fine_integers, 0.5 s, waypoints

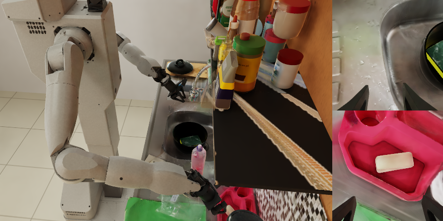R 634 -519 103, 54 11 -84, 43 -89 16, 81. L 479 190 87, 71 -16 -69, -21 -98 1, 40. Base. Head 0 52. Camera 460 -1148 1144, -5 76 -65, 100 7 0
63369,-51928,10287,28922,7271,8897,8100,47852,18991,8723,27931,-2948,11930,4027,0,0,0,0,9078

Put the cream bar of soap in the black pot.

68228,-52127,7622,28936,7581,8616,8160,47868,19017,8726,27934,-2945,11937,4176,0,0,14,0,9080
